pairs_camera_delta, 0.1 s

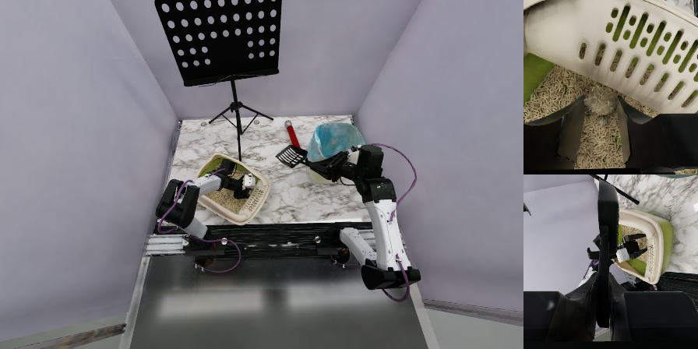R 205 -35 742, -60 -36 71, 32 70 63, 12. L -60 95 996, 82 30 49, -1 86 -51, 39. Camera 961, -2 -47 -88

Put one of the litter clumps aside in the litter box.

R: position x=+0 y=+0 z=+0 rotation rx=+0.0 ry=-0.1 rz=-0.1 grip=-12 | L: position x=-53 y=-24 z=-21 rotation rx=-2.4 ry=-23.4 rz=-4.4 grip=-39
